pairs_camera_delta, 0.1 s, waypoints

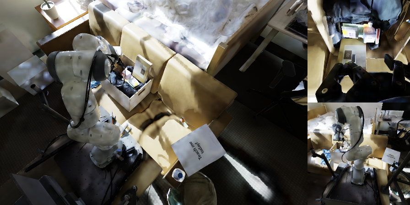R -261 -302 1210, 21 17 96, -76 -59 27, 72. Camera 1056, 0 -45 -89

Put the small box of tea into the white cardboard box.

position x=-1 y=+0 z=+2 rotation rx=+0.1 ry=+0.1 rz=-0.2 grip=-1
